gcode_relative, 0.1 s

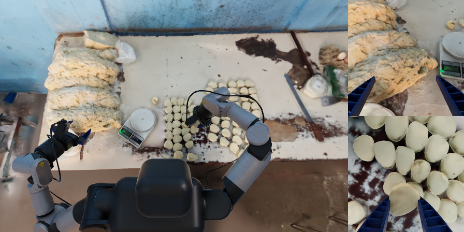R 400 -194 56, -12 21 -97, 84 54 1, 43. L 338 409 186, 74 -31 -60, -39 -92 -1, 102. Camera 67 -46 1144, 33 -2 -95, -1 -100 2

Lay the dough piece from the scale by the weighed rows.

T1 G91 G1 X-21.8 Y-27.7 Z-0.7 A0.5 B0.5 C2.5 S40.2
